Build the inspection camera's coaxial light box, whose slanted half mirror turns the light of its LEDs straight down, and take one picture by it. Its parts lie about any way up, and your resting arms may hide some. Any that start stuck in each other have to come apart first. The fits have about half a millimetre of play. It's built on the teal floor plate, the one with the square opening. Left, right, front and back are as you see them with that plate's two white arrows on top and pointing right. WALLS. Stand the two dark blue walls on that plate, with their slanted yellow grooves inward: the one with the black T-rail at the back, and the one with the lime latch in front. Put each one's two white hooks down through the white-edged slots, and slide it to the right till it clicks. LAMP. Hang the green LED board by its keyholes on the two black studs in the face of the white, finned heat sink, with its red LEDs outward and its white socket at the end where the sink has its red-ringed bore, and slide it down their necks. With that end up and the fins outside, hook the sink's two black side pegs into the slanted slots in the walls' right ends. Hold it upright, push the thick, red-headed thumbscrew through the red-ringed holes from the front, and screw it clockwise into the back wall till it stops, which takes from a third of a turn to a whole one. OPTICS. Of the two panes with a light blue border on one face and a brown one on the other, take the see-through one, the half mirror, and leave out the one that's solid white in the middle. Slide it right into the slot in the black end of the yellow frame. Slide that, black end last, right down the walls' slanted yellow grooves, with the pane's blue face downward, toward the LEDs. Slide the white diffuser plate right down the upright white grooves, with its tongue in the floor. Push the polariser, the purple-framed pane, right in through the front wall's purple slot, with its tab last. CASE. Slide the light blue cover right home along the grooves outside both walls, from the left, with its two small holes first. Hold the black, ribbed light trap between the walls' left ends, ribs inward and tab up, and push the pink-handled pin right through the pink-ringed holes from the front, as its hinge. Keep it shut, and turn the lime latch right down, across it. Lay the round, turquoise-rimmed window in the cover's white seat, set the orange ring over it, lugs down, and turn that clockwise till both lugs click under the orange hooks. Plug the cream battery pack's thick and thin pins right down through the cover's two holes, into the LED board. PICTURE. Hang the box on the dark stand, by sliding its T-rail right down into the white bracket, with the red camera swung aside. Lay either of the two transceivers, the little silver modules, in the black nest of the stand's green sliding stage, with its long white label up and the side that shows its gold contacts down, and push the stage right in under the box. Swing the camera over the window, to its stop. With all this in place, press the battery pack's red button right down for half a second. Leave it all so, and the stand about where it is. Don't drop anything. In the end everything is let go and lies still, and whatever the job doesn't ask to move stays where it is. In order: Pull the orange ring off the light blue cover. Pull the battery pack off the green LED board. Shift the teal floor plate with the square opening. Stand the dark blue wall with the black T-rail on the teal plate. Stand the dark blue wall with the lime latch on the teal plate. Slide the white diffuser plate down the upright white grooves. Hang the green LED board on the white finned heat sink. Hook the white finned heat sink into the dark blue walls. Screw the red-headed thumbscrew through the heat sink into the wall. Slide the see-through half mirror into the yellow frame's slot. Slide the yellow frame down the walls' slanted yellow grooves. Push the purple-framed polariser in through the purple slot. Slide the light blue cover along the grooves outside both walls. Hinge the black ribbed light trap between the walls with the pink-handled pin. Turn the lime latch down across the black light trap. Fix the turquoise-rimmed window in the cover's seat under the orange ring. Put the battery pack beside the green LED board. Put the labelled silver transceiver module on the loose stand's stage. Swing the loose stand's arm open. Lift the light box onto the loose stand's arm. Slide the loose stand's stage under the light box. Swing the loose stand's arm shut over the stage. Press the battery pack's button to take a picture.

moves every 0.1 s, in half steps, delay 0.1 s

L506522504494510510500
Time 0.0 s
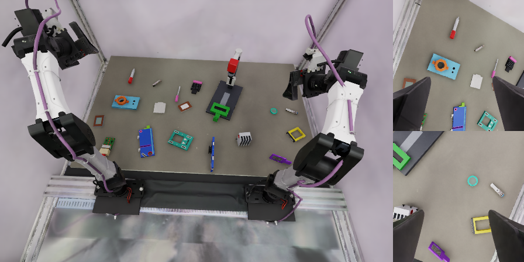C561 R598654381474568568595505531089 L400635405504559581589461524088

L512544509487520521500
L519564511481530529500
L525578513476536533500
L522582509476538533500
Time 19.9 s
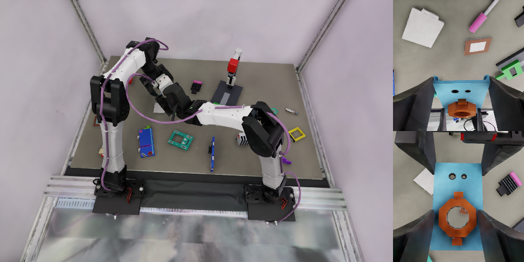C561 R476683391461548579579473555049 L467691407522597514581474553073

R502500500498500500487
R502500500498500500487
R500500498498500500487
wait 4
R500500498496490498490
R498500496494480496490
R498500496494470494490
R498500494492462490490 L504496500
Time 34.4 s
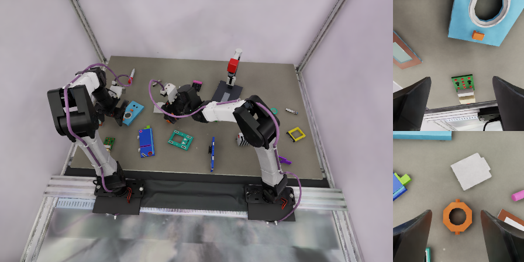C561 R470702389426552543550500587067 L404706376505600503596496474087

R502518496 L492474458534490498500
R502520496 L491466472532492498500
R504520494 L494466490534494500500
R504522494 L498470502532498500500
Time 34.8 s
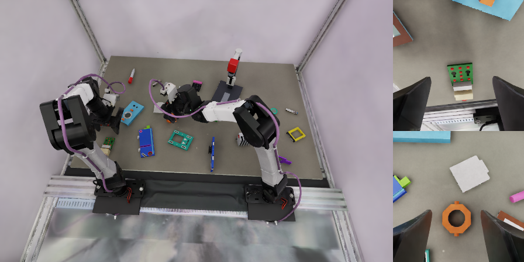C561 R469702389426551543550500586067 L402707365506600508598496481087

R504520494 L502478496528498501500
R504518494 L502476498526498501500
R504514494 L502472508528498503500
R502508496 L503472514526500503500
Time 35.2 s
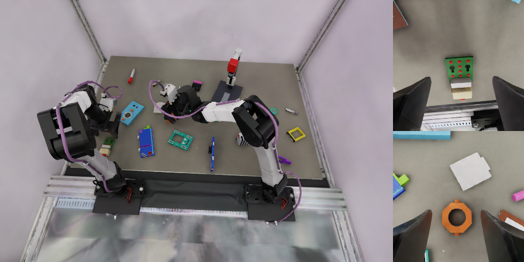C561 R470704389427553543550500586067 L402709359506599511599496485087

L503472514526500503500
L503472516524500501500
L501472514524500501500
L501472514524500503500
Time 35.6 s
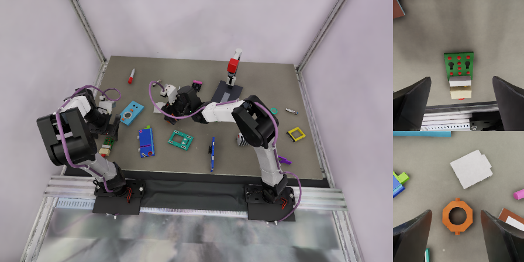C561 R470704389427553543550500586067 L402710357505599513599496487087

L503472520522502503500
L503470524522504503500
L503468530520506503500
L503468530520506503500
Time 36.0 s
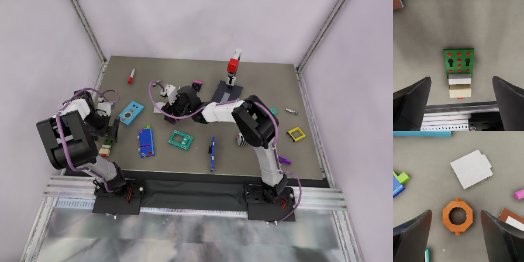C561 R470704389427553543550500586067 L401710355505599515599497488087

L503468528520506501500
L503468528520504501500
L503470526518504503500
L501478522514504501500
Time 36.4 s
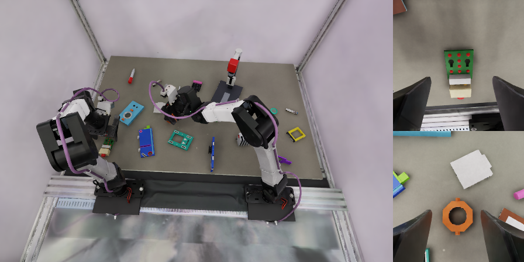C561 R470704389427553543550500586067 L402708357505598520599498487087

L503490516506502502500
L502498510
L500498508
L500498506
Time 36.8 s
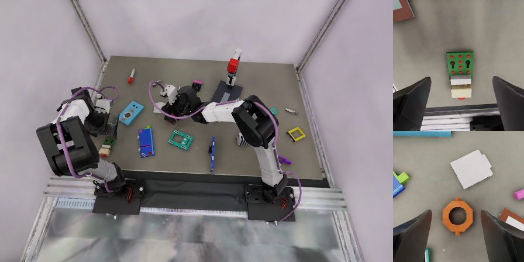C561 R470704389427553543550500586067 L402706358504597523599499486087

L498500504
hold
L500504498
L500504498
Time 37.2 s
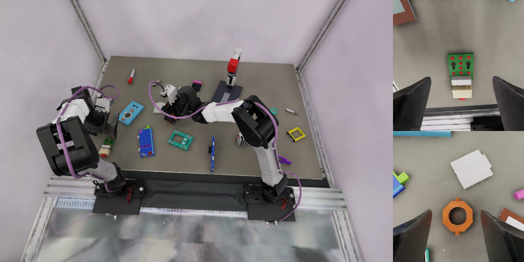C561 R470704389427553543550500586067 L402706359504597524599499486087

hold
hold
hold
hold
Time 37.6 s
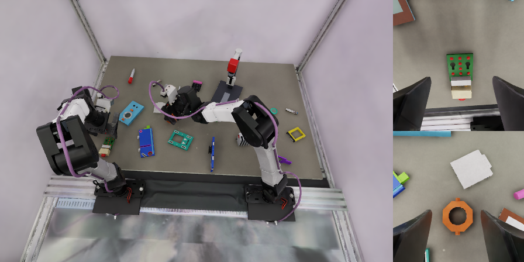C561 R470704389427553543550500586067 L402706359505597523599499486087

hold
L498518500500498502479
L496532500498496502479
L498542500498496502484
L500548494
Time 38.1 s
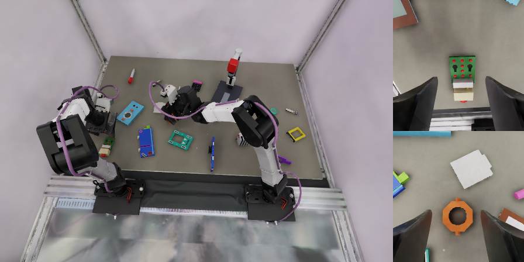C561 R470704389427553543550500586067 L401708361503597524599500487067

L504540490
L502534492
L502530494
L504532492
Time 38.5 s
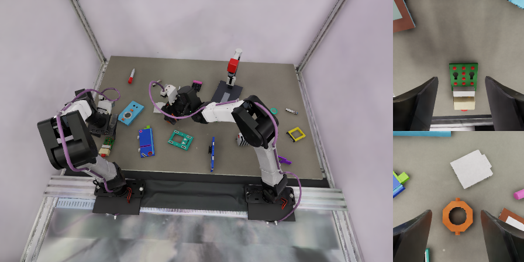C561 R470704389427553543550500586067 L400713361503597524599500487067

L505532488
L505530488
L505530488
L505524488
